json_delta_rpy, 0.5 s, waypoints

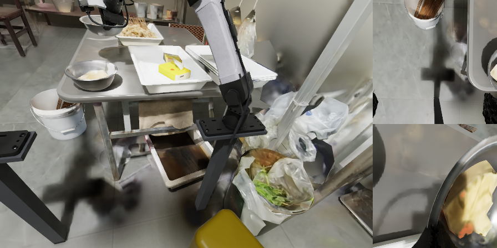R 440 51 165, 45 34 -83, 83 19 53, 3. L 271 358 312, 45 0 -90, 2 -100 1, 94. Camera -334 -31 342, 71 -28 -64, -26 -96 13

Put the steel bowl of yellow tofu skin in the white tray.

{"right": {"position": {"x": -3.2, "y": -70.2, "z": 32.8}, "rotation": {"roll": 3.3, "pitch": -2.1, "yaw": -14.1}, "grip": 0.00}, "left": {"position": {"x": -0.2, "y": -0.1, "z": 0.0}}}
